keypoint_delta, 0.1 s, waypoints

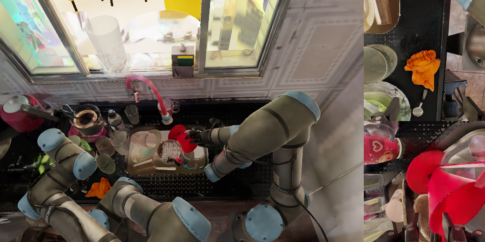R 16 1011 546, -68 67 29, 60 74 -29, 34. L -430 902 305, 1 100 -9, 7 -9 -99, 88. Camera 1179, -2 84 55, 100 2 0

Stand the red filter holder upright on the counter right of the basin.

R492505503504506499499499501 L500500500500500500500500500
